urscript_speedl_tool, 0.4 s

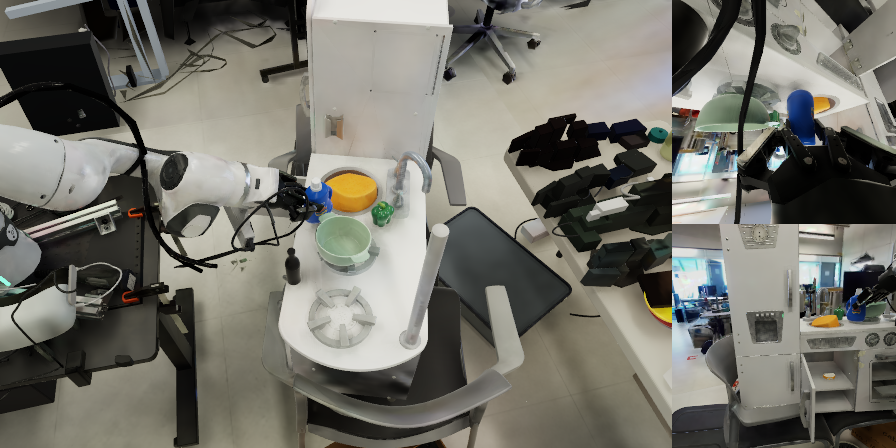R -45 842 736, 69 63 36, -45 -2 90, 45. Camera 1190, 0 78 62, 100 -1 0

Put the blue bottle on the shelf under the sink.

speedl(in_tool([-0.001, 0.000, -0.002, 0.00, 0.00, 0.00]), a=5)
rq_move(241)
